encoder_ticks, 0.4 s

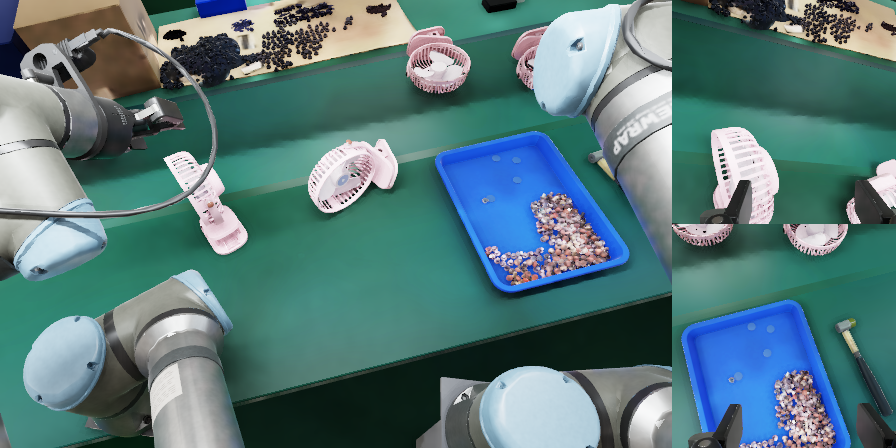R joints -80 -64 -116 -67 81 4, 425 -411 359, 43 -10 -90, 4 -99 13, 77. L joints -52 -28 -138 -72 64 4, 327 244 328, 67 -4 -74, 31 -89 33, 68. Camera -90 -110 776, 52 12 -85, 12 -99 -6
1136,1321,728,1281,2972,2089,77,1460,1731,480,1231,2781,2098,68

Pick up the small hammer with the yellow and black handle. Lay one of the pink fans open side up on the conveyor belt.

1067,1175,699,1416,2946,1945,61,1587,1586,541,1002,2756,1917,54
